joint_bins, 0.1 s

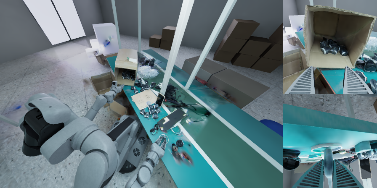R joints -154 -7 22 -133 -150 1 -4, 313 -401 47, 91 -12 -40, 17 98 11, 22. L joints 95 -5 13 -130 -9 48 43, 591 265 151, 84 39 -37, 42 -91 0, 77. Camera -2 -358 871, 59 33 -73, 50 -87 1

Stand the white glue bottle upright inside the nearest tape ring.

129 128 128 130 128 127 128 41 128 128 128 128 128 128 128 167
